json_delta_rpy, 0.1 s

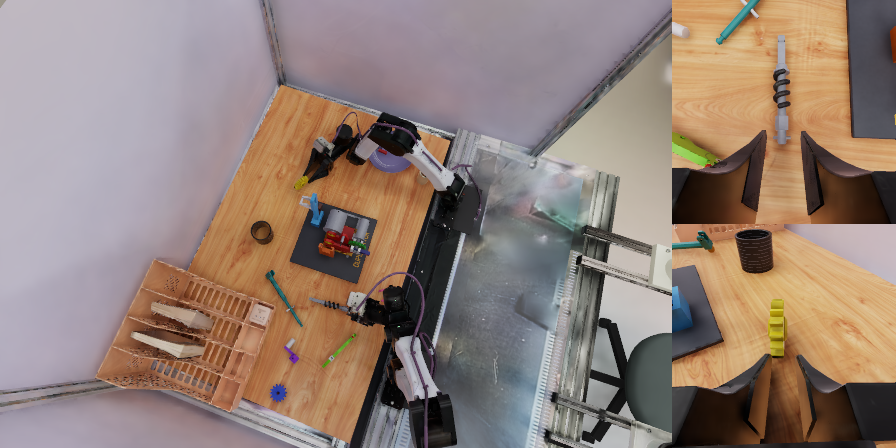R 509 -227 22, 45 89 1, 89 -45 1, 26. L 209 171 63, 86 5 -50, 6 -100 1, 31. Camera 214 303 1349, 10 -28 -95, -94 -34 0

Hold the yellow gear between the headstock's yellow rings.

{"right": {"grip": 0.32}}
